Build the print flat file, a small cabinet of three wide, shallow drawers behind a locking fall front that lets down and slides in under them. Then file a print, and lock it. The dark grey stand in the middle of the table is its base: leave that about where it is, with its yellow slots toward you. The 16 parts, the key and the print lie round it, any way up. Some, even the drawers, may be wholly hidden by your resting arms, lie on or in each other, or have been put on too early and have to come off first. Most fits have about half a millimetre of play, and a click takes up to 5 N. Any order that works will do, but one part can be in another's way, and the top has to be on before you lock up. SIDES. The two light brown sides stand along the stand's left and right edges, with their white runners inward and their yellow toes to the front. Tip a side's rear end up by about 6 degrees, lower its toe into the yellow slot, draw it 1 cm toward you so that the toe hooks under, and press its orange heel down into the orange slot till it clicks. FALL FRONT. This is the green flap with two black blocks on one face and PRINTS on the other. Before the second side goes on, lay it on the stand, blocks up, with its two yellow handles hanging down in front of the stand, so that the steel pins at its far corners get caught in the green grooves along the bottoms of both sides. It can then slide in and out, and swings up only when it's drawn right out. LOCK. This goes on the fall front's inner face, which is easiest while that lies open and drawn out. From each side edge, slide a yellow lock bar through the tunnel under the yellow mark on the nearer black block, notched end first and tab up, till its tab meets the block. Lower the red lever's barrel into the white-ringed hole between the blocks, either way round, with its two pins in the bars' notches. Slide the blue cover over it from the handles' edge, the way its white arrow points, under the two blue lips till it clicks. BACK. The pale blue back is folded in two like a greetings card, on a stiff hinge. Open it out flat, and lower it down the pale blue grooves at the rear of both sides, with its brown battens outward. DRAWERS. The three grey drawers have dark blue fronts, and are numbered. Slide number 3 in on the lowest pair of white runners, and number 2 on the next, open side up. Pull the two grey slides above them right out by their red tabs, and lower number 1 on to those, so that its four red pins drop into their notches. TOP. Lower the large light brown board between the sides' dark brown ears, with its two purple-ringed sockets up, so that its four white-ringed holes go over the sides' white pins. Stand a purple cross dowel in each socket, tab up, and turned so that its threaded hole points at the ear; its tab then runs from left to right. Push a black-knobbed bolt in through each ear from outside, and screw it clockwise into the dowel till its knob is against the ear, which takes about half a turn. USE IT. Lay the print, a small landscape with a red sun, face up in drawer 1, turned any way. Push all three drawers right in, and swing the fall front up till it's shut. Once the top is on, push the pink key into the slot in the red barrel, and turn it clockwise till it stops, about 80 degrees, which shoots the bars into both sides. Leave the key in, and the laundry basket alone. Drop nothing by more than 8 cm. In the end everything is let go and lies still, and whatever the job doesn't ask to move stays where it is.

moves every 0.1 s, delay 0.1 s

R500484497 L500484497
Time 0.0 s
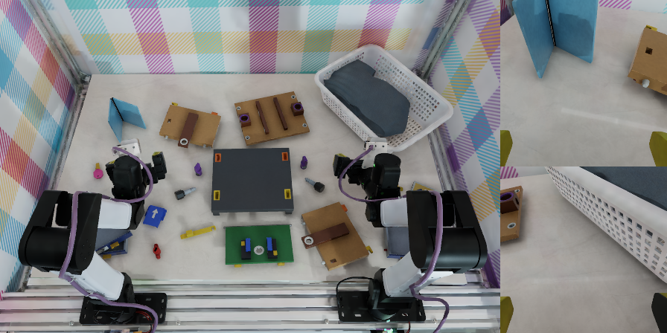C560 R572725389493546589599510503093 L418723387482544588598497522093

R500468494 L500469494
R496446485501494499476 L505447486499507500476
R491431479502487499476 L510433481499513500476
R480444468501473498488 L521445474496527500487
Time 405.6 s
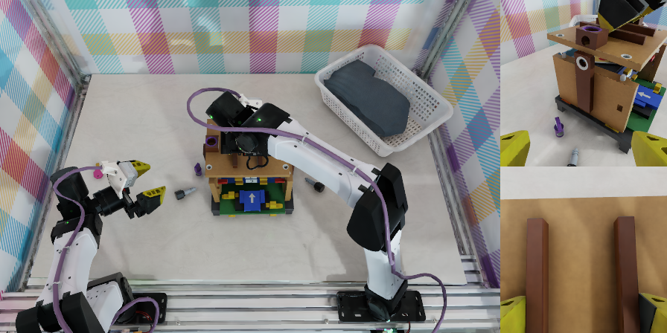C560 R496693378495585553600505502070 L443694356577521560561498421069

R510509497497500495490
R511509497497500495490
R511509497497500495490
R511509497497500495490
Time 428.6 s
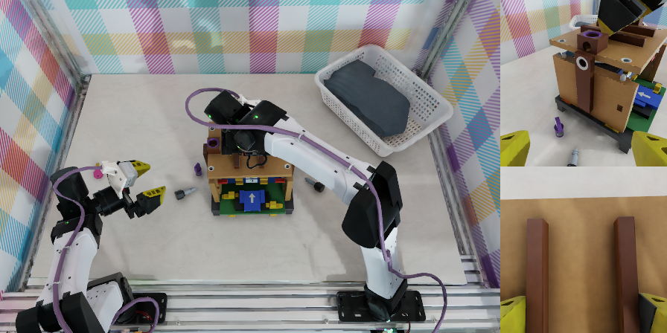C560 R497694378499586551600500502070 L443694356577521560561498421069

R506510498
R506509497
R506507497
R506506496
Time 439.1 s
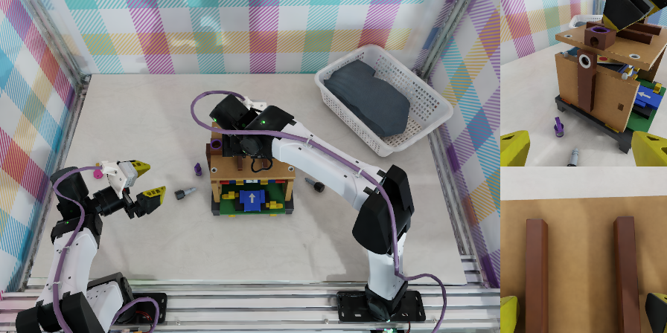C560 R500693377498585552600502501084 L443694356577521560561498421069

R498514504497500498500
R498514504497500498500
R497514504497500498500
R497514504497500498500
R498512503497500498500
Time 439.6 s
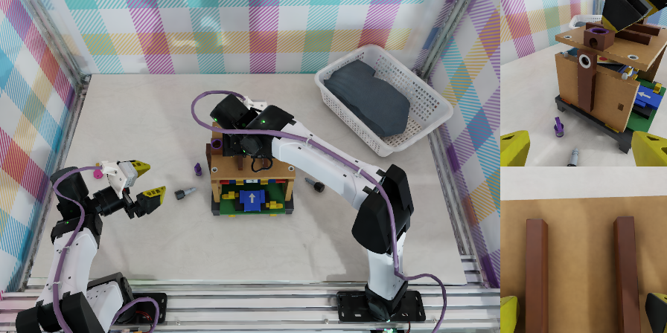C560 R500695377499586551600500501084 L443694356577521560561498421069

R498506502
R498499501
R498496500
R499497499
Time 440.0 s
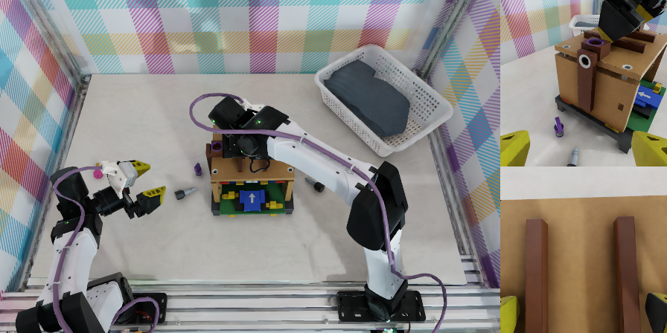C560 R499697378500586551600499501084 L443694356577521560561498421069

R499499498
R500501498
R500501498
R500501498
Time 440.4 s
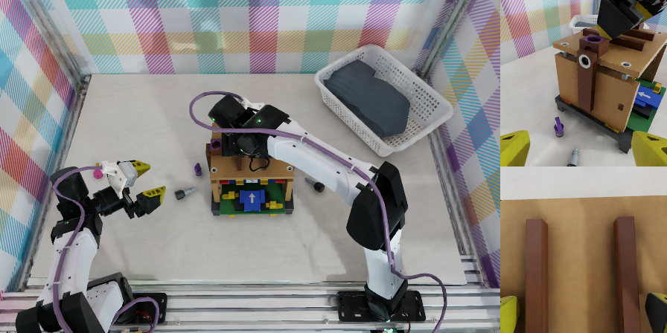C560 R499696378499586551600500501084 L443694356577521560561498421069

R501501498
R501501498
R501501499
hold
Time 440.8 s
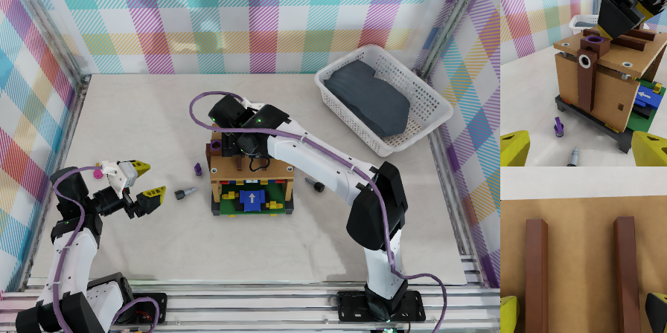C560 R499697378500587550600500501084 L443694356577521560561498421069

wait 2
R500502500
R500503499
R500504500
R500506500
R500507500
R500508500
R500510500
R500511500
R500512500
R499512500
R499510501
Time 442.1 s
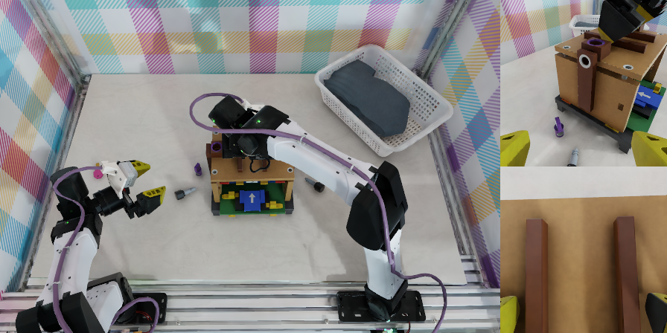C560 R499698377500587550600500501084 L443694356577521560561498421069

R499508501
R499507500
R500508500
R500508500
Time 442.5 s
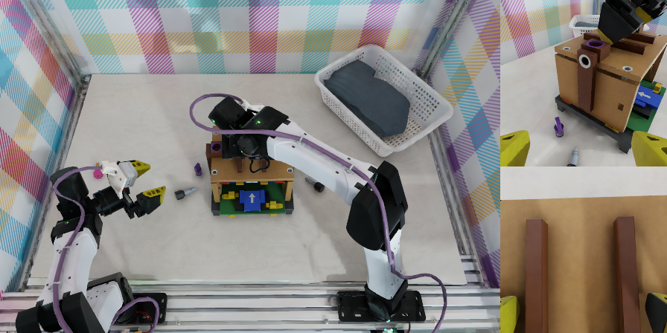C560 R499699378500587550600500501084 L443694356577521560561498421069

R500506500
hold
hold
hold
